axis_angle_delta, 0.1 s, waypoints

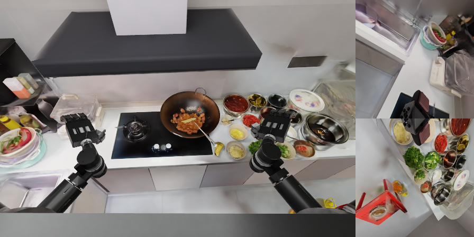R 624 -501 379, 77 12 -63, 13 -99 -3, 117, tips -37 85 167, 69 210 227, 65 238 202, 65 257 170. L 603 493 363, 74 -16 -66, -18 -98 4, 122, tips -34 -91 164, 70 -223 214, 64 -250 188, 61 -267 155. Base. Camera 112 -1 1162, 62 0 -79, 0 -100 0

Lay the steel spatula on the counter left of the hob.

right position: 0.0 0.0 0.0; index: -0.1 0.0 0.0; middle: 0.0 0.0 0.0
left position: 0.0 0.0 0.0; index: 0.0 0.0 0.0; middle: -0.1 0.0 0.0; ring: -0.1 0.0 0.0
base: 0.9 -0.4 -0.1
